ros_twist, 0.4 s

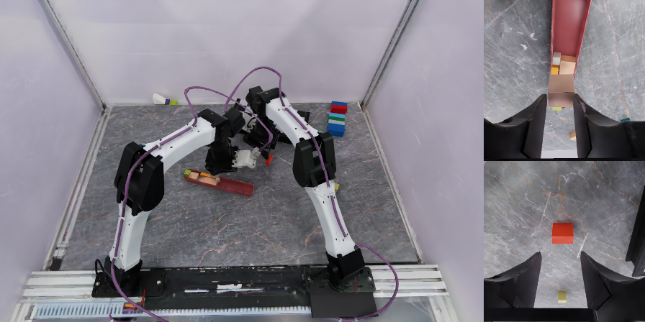R 436 -124 66, 4 8 -100, 87 -48 0, 49. L 341 58 94, 2 -10 -99, -98 18 -4, 29. Camera -189 -17 906, 57 -1 -82, -2 -100 0

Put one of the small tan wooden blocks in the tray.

right_twist: {linear: {x: 0.000, y: 0.000, z: 0.000}, angular: {x: 0.00, y: 0.00, z: 0.00}}
right_gripper: {position: 0.049}
left_twist: {linear: {x: -0.016, y: -0.029, z: -0.015}, angular: {x: 0.00, y: -0.01, z: -0.10}}
left_gripper: {position: 0.018}
